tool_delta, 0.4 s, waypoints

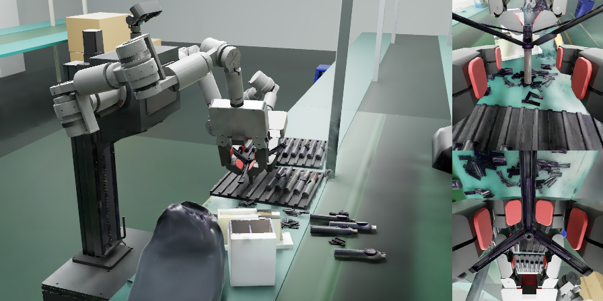R 68 688 1674, 12 93 35, -96 2 27, 3. L 88 691 1756, -24 37 -90, -96 6 28, 106. Camera 852, 0 34 94, 100 0 0

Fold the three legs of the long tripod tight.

R500500500500500500497 L519499505500502499500
